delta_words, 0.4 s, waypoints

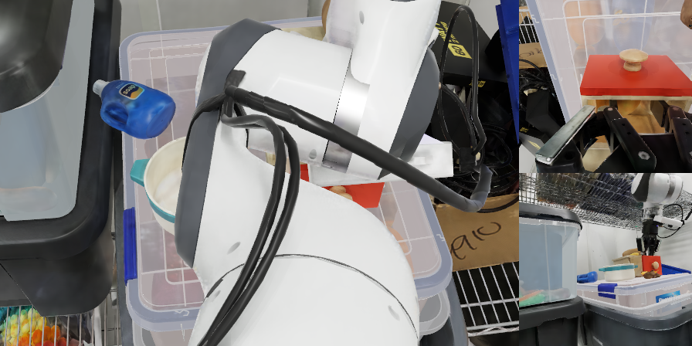R 91 668 550, -3 96 27, -99 -1 -10, 44. Camera 1009, 0 79 61, 100 0 0

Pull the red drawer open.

R right 5 up 1 near 15 tipnear 3 cw 8 tipleft 1 open 1
